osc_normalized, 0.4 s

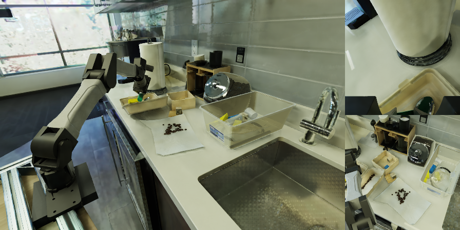R 464 501 58, 40 72 -56, 71 -63 -30, 25. Camera 73 -462 418, 47 76 -45, 83 -56 -6

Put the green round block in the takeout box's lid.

[-0.001, -0.005, -0.009, 0.001, -0.008, 0.003, 1.00]
